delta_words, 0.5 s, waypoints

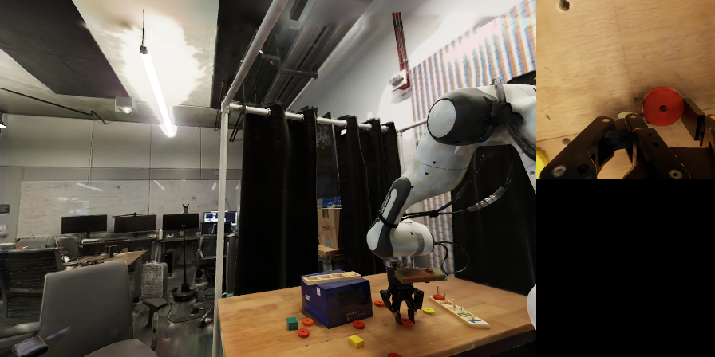R 428 375 763, 0 100 -1, -100 0 -5, 36. Camera 392, 1 -14 99, 100 4 0

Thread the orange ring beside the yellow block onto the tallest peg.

R right 15 up 39 away 9 tipaway 1 close 36
